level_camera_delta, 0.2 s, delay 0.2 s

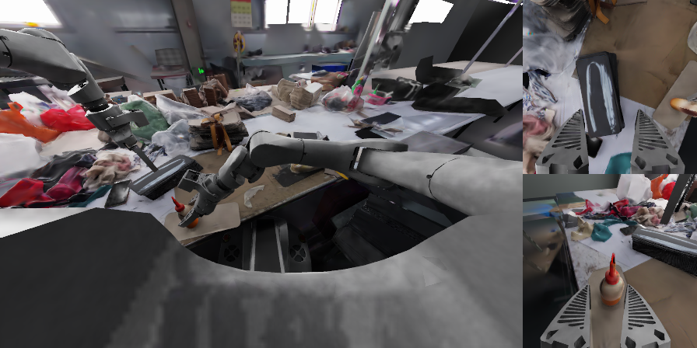R -273 483 288, -69 72 0, 2 1 100, 80. L -486 408 491, 7 99 8, 74 0 -67, 119. Base. Head 0 44. Camera 561, 0 69 72, 100 0 0

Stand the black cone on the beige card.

R566447535500512501494 L500500500500500500501 B500500500 E500499
